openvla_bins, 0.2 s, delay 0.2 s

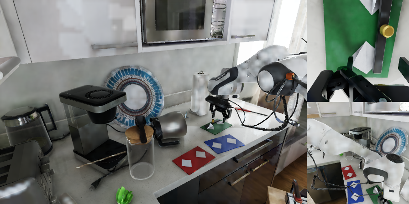R 432 116 1134, 0 90 44, -63 -34 70, 74. Camera 576, -3 -92 -38

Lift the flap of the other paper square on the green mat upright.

128 128 128 128 128 128 214
